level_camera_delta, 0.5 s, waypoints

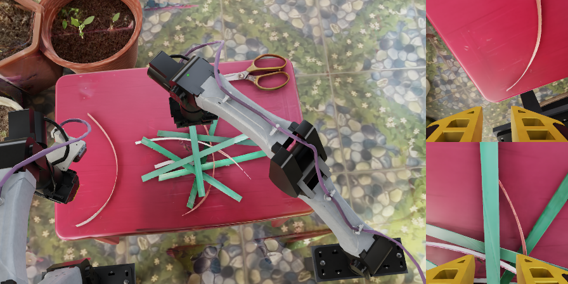R -46 952 352, -3 100 4, 99 3 14, 29. L -316 881 172, 0 100 0, 94 0 -34, 18. Camera 1013, 0 95 30, 100 0 0

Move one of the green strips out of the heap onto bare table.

R495527497498500498500 L500500499499500500501
